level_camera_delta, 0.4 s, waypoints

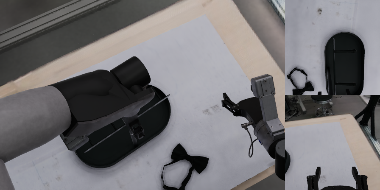R 256 1055 394, -23 57 79, 96 1 27, 70. L -32 994 294, 0 100 0, -57 0 82, 54. Camera 1173, 0 94 35, 100 0 0

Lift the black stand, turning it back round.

L500500500500500501460
